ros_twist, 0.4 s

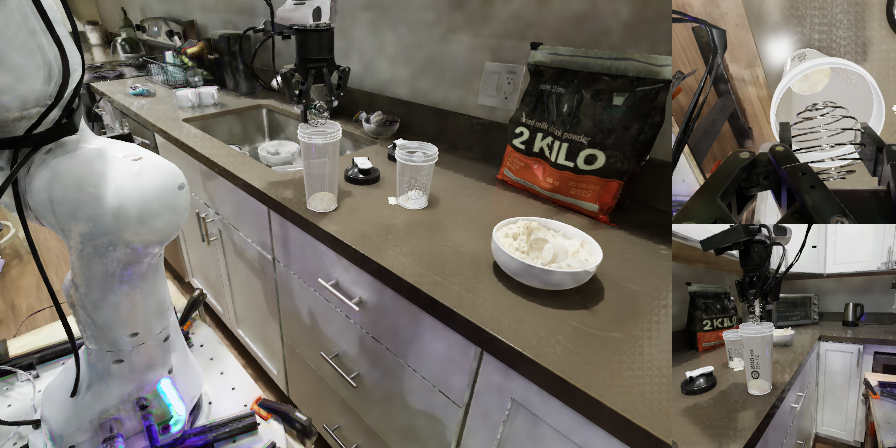R 452 171 208, -2 -1 -100, 96 -28 -1, 51. Camera -46 -477 432, 56 66 -51, 76 -65 -1

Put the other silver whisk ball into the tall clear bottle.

twist: {linear: {x: 0.000, y: -0.001, z: -0.029}, angular: {x: 0.00, y: 0.00, z: 0.00}}
gripper: {position: 0.011}
